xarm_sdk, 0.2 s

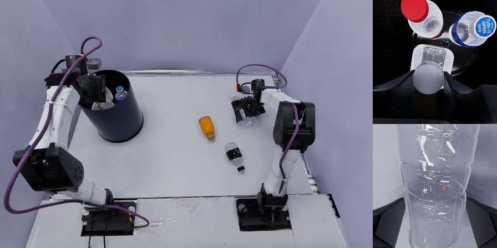R 431 -314 22, 31 12 -94, 33 -94 -1, 87. L 394 349 237, 60 8 -80, 3 -100 -8, 38. Camera -110 9 856, 52 -2 -85, -2 -100 1
right.set_servo_cartesian([431.4, -313.9, 22.0, -179.4, -19.3, 19.3])
right.set_gripper_position(846)
left.set_servo_cartesian([394.3, 349.3, 237.1, -174.5, -36.7, -1.4])
left.set_gripper_position(374)

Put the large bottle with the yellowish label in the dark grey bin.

right.set_servo_cartesian([432.3, -314.1, 23.9, -179.5, -19.4, 19.3])
right.set_gripper_position(847)
left.set_servo_cartesian([394.0, 347.6, 248.9, -175.2, -39.4, -2.5])
left.set_gripper_position(0)
